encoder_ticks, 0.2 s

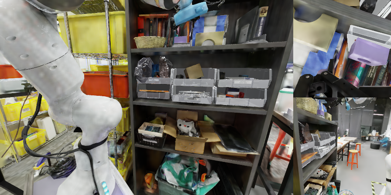R joints 32 -30 -29 -113 13 141 -53, 587 5 854, 78 34 -53, -56 77 -32, 88. Camera -95 -414 672, 64 71 -28, 74 -67 -1
2414,1707,1716,766,2196,3655,1442,88

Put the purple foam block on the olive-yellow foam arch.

2408,1746,1722,836,2220,3568,1539,87
